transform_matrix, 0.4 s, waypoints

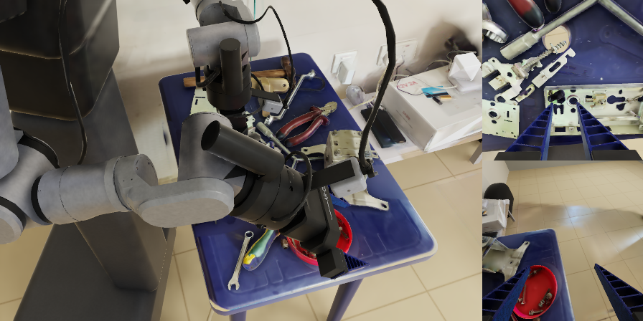R 441 -218 161, 81 12 -58, 15 -99 1, 103. L 229 61 30, 8 2 -100, 24 -97 0, 39. Camera 283 -532 705, -4 64 -77, 100 6 0
right matrix: 0.571 0.151 0.807 0.441 0.096 -0.988 0.117 -0.218 0.815 0.010 -0.579 0.161; gripper: 0.103
left matrix: 0.967 0.240 0.084 0.229 0.239 -0.971 0.019 0.061 0.086 0.002 -0.996 0.030; gripper: 0.039

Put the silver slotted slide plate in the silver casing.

left matrix: 0.928 0.365 0.079 0.233 0.363 -0.931 0.032 0.065 0.085 0.000 -0.996 0.040; gripper: 0.033
